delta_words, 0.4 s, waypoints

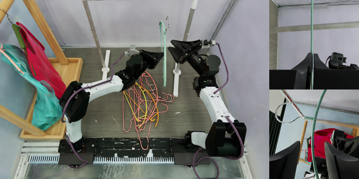R 162 538 532, -58 -22 79, -8 97 21, 48. L 126 635 567, 59 3 81, 8 -100 -1, 4. Camera 941, -1 87 49, 100 1 0

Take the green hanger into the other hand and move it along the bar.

R left 19 up 5 near 1 cw 2 tipleft 1 open 1 L right 0 tipaway 0 close 4
